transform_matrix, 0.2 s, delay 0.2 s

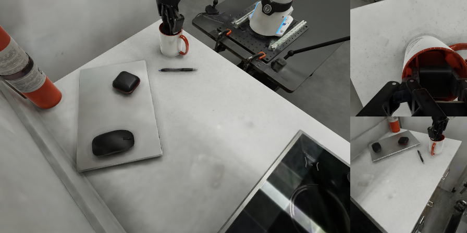R 489 -126 83, 0 0 -100, 21 98 0, 41. Camera 861 312 530, -32 -35 -88, -74 67 0
matrix: -0.978 0.209 -0.001 0.489 0.209 0.978 -0.002 -0.126 0.001 -0.002 -1.000 0.083; gripper: 0.041

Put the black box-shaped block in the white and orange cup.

matrix: -0.978 0.210 0.005 0.483 0.210 0.978 -0.010 -0.126 -0.007 -0.009 -1.000 0.072; gripper: 0.019
